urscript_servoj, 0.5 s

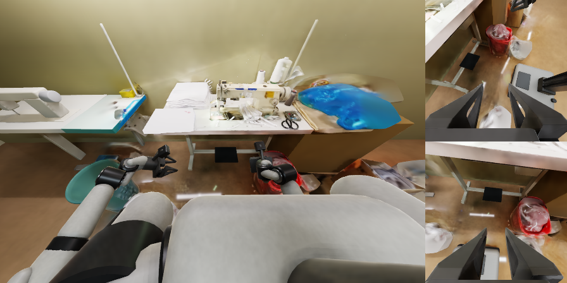R joints 34 25 -8 -149 18 63 19, 418 -152 11, 70 3 -71, 9 -99 4, 35. L joints 47 58 47 -135 24 12 -72, 366 256 55, 27 -71 -65, -94 -33 -3, 49. Torso joints 581. Base. Camera 63 61 557, 68 2 -74, 0 -100 -2
servoj([0.5920, 0.4317, -0.1407, -2.6082, 0.3065, 1.0997, 0.3263]) # right
rq_move(156) # right
servoj([0.8236, 1.0209, 0.8148, -2.3531, 0.4111, 0.2080, -1.2595]) # left
rq_move(117) # left
set_torso([0.581])
set_base([0.000, 0.000, 0.0000])

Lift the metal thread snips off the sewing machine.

servoj([0.6432, 0.4365, -0.1780, -2.6082, 0.2803, 1.0397, 0.3263]) # right
rq_move(153) # right
servoj([0.8107, 0.9994, 0.7781, -2.2974, 0.3710, 0.0847, -1.3504]) # left
rq_move(115) # left
set_torso([0.625])
set_base([0.000, 0.000, 0.0012])
